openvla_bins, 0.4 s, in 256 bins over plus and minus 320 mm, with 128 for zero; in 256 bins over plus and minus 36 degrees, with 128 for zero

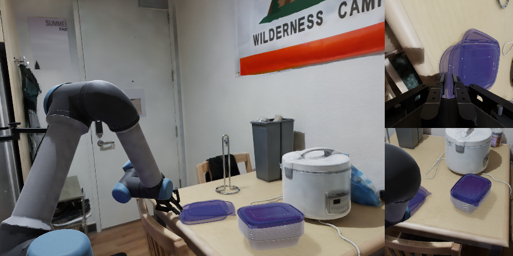R -63 357 1136, 66 72 21, 74 -67 -4, 13. Camera 507, -6 -99 -11

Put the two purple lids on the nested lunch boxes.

128 128 128 128 128 128 36
